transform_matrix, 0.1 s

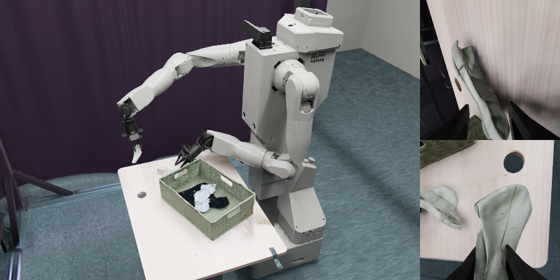R 693 -97 177, -14 34 -93, 99 0 -15, 25. L 495 -70 39, 81 8 -58, -58 8 -81, 39. Camera 895 1494 1302, -28 -77 -56, -94 34 0
right matrix: 0.047 0.988 -0.144 0.693 0.941 0.005 0.339 -0.097 0.335 -0.151 -0.930 0.177; gripper: 0.025
left matrix: 0.018 -0.584 0.811 0.495 -0.994 0.077 0.078 -0.070 -0.108 -0.808 -0.579 0.039; gripper: 0.039

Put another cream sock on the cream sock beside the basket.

right matrix: 0.047 0.988 -0.144 0.693 0.941 0.005 0.338 -0.097 0.335 -0.151 -0.930 0.177; gripper: 0.000
left matrix: 0.019 -0.583 0.812 0.495 -0.994 0.077 0.079 -0.070 -0.109 -0.809 -0.578 0.039; gripper: 0.040
